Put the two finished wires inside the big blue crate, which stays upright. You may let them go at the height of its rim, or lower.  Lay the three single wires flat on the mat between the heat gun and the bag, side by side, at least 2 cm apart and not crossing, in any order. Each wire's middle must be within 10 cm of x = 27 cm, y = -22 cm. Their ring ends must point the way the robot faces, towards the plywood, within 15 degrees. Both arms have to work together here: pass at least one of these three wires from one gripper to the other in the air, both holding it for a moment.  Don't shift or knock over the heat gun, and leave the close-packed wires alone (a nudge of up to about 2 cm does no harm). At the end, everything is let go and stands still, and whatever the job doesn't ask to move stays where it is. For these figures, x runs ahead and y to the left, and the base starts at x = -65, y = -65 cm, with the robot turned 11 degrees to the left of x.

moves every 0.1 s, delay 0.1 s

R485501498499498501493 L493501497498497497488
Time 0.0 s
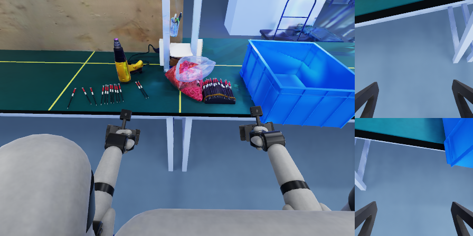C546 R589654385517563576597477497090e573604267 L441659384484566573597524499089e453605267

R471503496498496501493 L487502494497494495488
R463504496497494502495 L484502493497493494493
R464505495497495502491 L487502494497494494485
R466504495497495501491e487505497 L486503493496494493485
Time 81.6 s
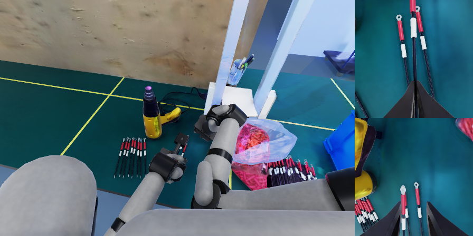C545 R524648374469585543579548462030e521592280 L499657349510580559588520458003e460609248

L518498505
L517499503
L508498505
L508497505
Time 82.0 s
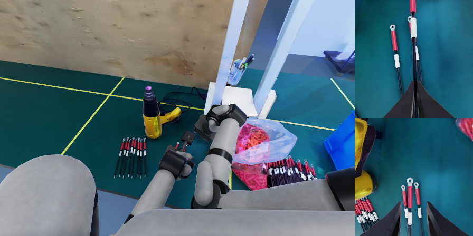C545 R524648374469585543579548462030e521592280 L505657349510581558588519458003e465610250

L509497504
L508497504e513502499
L508497504e514502499
L509497502
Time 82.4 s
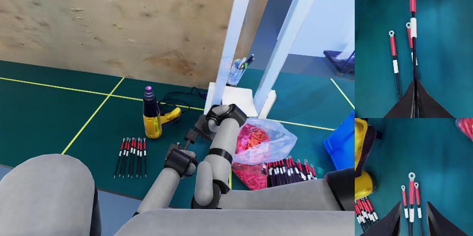C545 R524648374469585543579548462030e521592280 L507655352509580560588522458003e468610251

L507502497
L503502498
hold
hold
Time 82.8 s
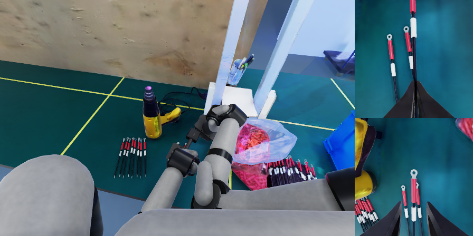C545 R524648374469585543579548462030e521591280 L509656351509580559588521458003e470610251

hold
R496508503
R493514506
R494514505
R497510505
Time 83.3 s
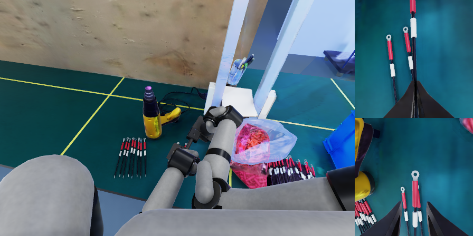C545 R522652374469586542579547462030e521591281 L509656351509580559588521458003e470610251

R497507507
R497508505
R498506504
R499506504
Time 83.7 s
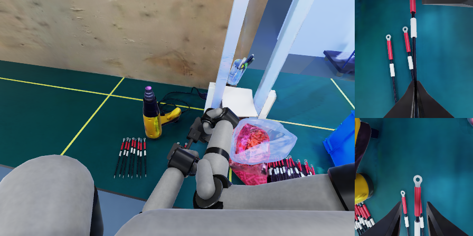C545 R521655376469585542579548462030e522590282 L509656351509580559588521458003e470610251

R499506504
R499507504
R499506504
R499503503501500500471
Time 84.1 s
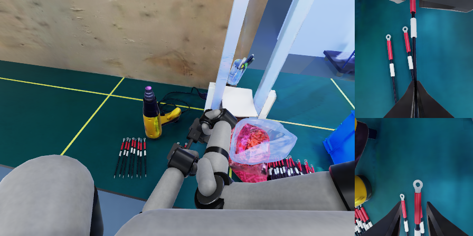C545 R520658377469585542579548462030e523590283 L509656351509580559588521458003e470610251

R500501502501500500471
R501500502501500500484
R500500502501500500494
R500500502501500500494
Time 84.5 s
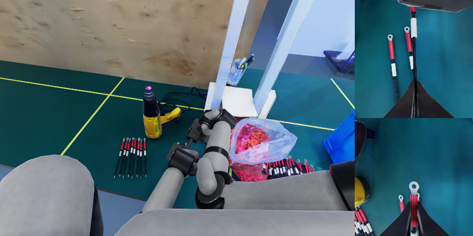C545 R520658377469586542580547462007e523590284 L509656351508580559588522458003e470610251

R500499502501500500494
R500499502
R500499502
R500499502
R500499502
R500499502
R500499502
R500499502
R500499502
R500498502 L500500500500500499527
R500498502 L500499500500500499527
L499499500500500500521
L499499501
L499499501
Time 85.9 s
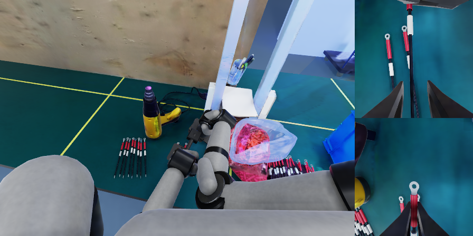C545 R520658378469585543580548462007e523590284 L509656351509580559588521458028e470610251

L499499501
L499499501
L498493497498499495500
L498487492496498490500
R502504492498498496494 L492482489495497487500
R503508486496496491494 L489484486493497486500
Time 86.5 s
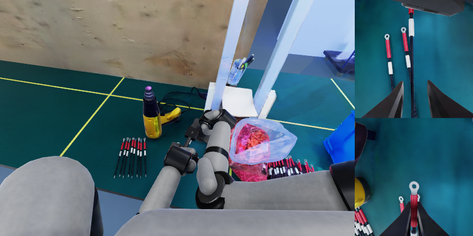C545 R520658378470585543580547463007e523590283 L509651349517581556591509459028e469610249

R505511481495494488494 L477489489496496491500
R507514478494494487494 L468492494499495497500
R509514479494495488494 L465496494500495500500
R506509486496497492494 L480498495
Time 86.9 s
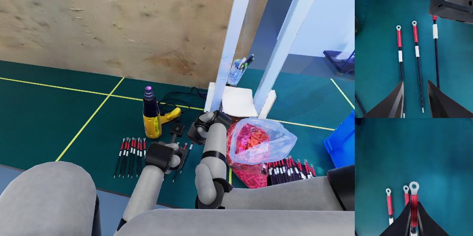C545 R521662372480591535589532467007e523592281 L497647347520581555594501465028e466611245

R505508491498498494494 L485499496500498499500
R504508492498498494494 L484499497500498499500
R504509492497498494494 L479498498500497500500
R503508492497498495494 L485498498500498500500
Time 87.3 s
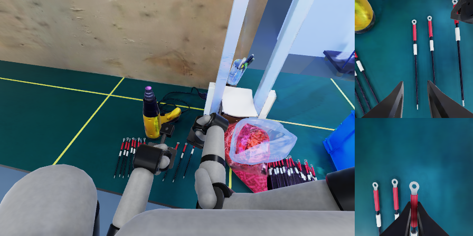C545 R522664369485593532591526469007e523594279 L490647346518581556595501468028e464611242

R502506495499498496494 L490499498
R502506497 L495500498
R502510497e497499500 L499501498
R502511496e497498501
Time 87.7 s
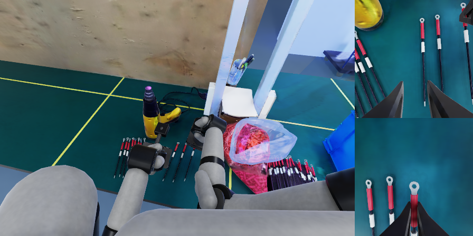C545 R523666368489594532593521471007e523594279 L488646346517581556595501469028e462610241

R498510497 Le494499500
R499509498 Le493498501
R500509497 L497500500
R501505499 L498499502
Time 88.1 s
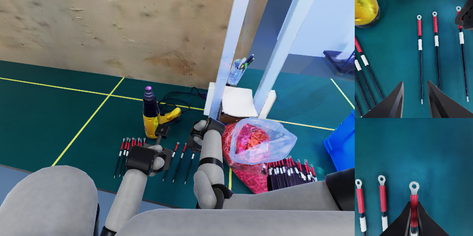C545 R523669367488594531593522470007e523594279 L488647345518581555595500469028e461610241

R501503500
R501502499
L500498501
hold
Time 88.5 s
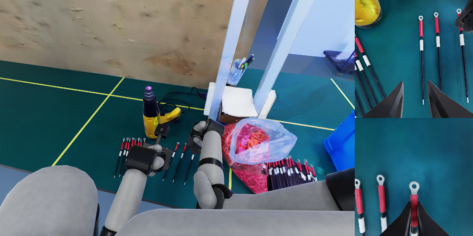C545 R522670367488594531593522470007e523594279 L488647345518581556595500469028e461610241

hold
hold
R501500500500500500514
R501500500500500500514
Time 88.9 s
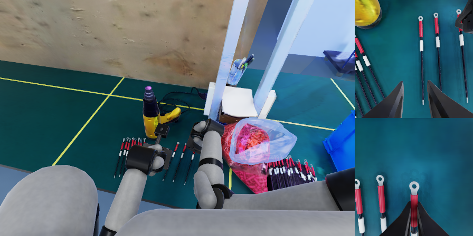C545 R523670367488594531593522470008e523594279 L488647345518581556595500469028e461610241

R500500500500500500512
hold
hold
hold
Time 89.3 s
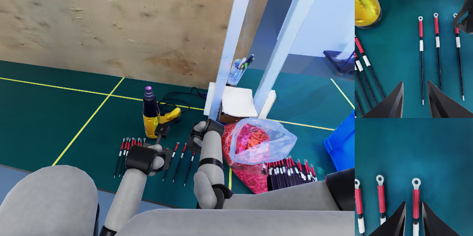C545 R523670367488594531593522470020e523594279 L488647345518581556595500469028e461610241

hold
R502489497
R503479494
R505470491500500505500
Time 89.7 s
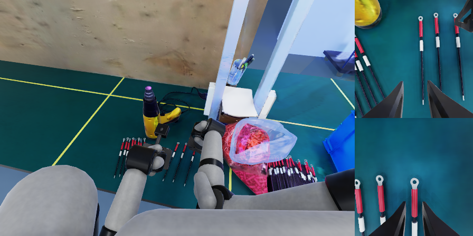C545 R524666367488594532593522470020e523595277 L488647345518581556595500469028e461610241

R508470488500500509500
R510470488502500512500
R509471488502499513500
R504484491501499508500
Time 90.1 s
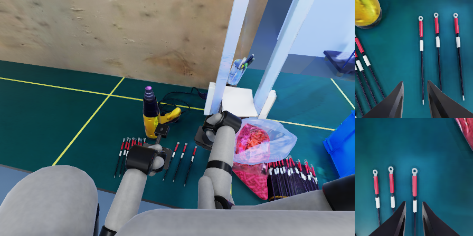C545 R528653363475590534589536471020e523597274 L488647345518581556595500469028e461610241

R500495496
R496502497
R497502497
R497501498
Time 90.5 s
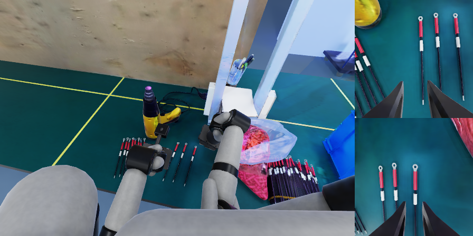C545 R529652362473590535588537471020e524598272 L488647345518581556595500469028e461610241

R497500498
R497500499
R498500499
hold
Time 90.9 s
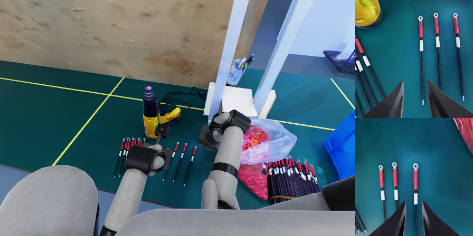C545 R529652362473590535588538471020e524598272 L488647345518581556595500469028e461610241

hold
hold
hold
hold
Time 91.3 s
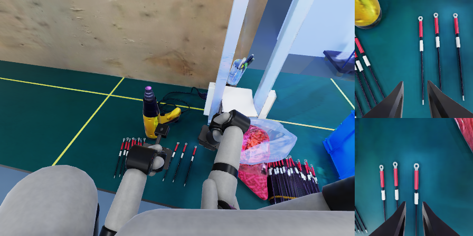C545 R528652362473590535588538471020e524598272 L488647345518581556595500469028e461610241

hold
hold
hold
hold
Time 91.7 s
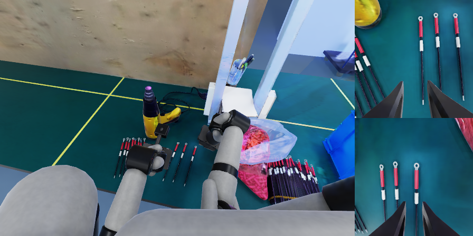C545 R528652362473590535588538471020e524598272 L488647345518581556595500469028e461610241

hold
hold
hold
hold
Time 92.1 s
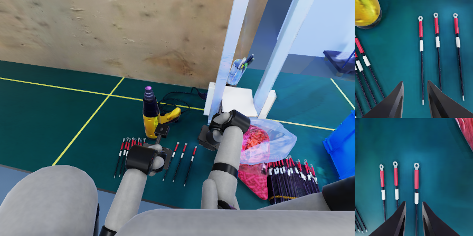C545 R528652362472590535588538471020e524598272 L488647345518581556595500469028e461610241

done
